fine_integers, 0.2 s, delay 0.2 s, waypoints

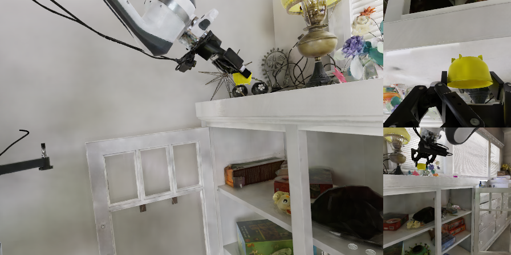R 678 185 61, 70 -26 -67, 37 93 2, 59. Camera 114 -416 -23, 52 85 -7, 85 -52 -9
67835,18537,6133,4442,22676,-1672,5933

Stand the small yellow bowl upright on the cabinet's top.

74479,19529,5783,3521,22617,-1614,1898
